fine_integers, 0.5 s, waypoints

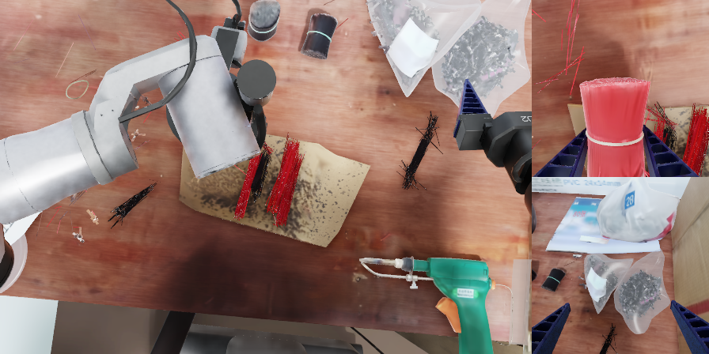R 436 -223 226, 80 12 -59, 15 -99 0, 103. L 385 107 46, 17 -1 -99, -9 -100 0, 53. Camera 237 55 867, 10 -2 -99, 11 -99 3
43624,-22331,22645,-27322,-2080,-13911,10340,38537,10688,4586,31218,-1335,2635,5330

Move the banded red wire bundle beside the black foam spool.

43624,-22331,22645,-27322,-2080,-13911,10340,45752,8926,1775,31171,-1022,2798,1298
